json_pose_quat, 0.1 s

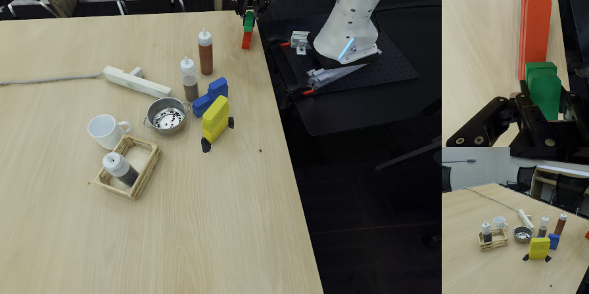R 280 -155 99, -4 2 -100, -93 35 4, 31. Camera 548 592 621, -10 -44 -89, -98 21 1
{"arm": {"position": [0.280, -0.155, 0.099], "rotation": [0.010, 0.568, -0.823, -0.017], "gripper": 0.031}}

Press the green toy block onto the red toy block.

{"arm": {"position": [0.280, -0.162, 0.096], "rotation": [0.001, 0.550, -0.835, 0.000], "gripper": 0.000}}
